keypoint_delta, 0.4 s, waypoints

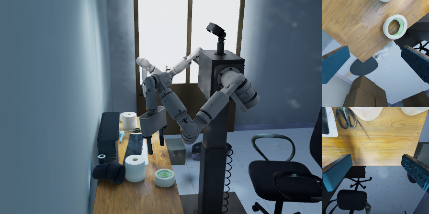R -103 766 2139, 2 100 5, -13 -4 99, 84. L -21 673 1292, 8 100 1, 56 -5 83, 85. Camera 928, 0 34 94, 100 0 0

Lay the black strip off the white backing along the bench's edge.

R510503436432495606429473486 L487539569468500478497498567
